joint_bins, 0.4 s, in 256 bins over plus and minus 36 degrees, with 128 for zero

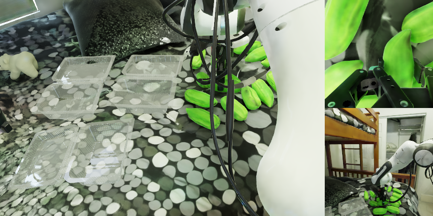R joints 27 48 -17 -92 19 130 95, 628 147 31, -15 1 -99, 99 -7 -15, 45. Camera -250 176 724, 72 16 -67, 13 -99 -10

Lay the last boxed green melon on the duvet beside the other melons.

131 109 124 123 122 114 132 13
